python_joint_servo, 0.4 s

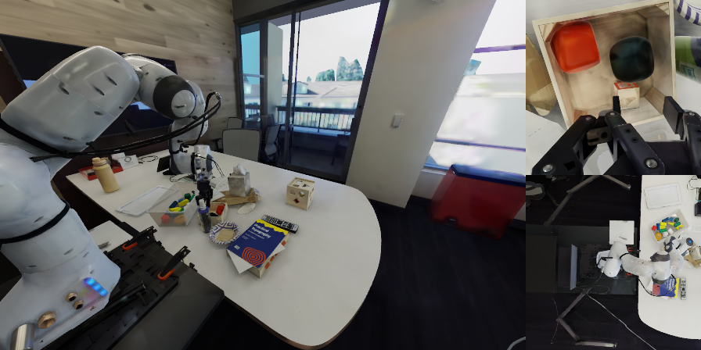R joints -19 51 30 -114 -43 141 -66, 503 123 83, -18 -6 -98, -94 -29 19, 49. Camera -6 -540 655, 78 45 -44, 49 -87 -1
arm.servo_j([-0.329, 0.895, 0.522, -1.988, -0.757, 2.454, -1.157])
arm.gripper.move(0.049)

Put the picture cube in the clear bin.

arm.servo_j([-0.286, 0.983, 0.471, -1.928, -0.768, 2.511, -1.100])
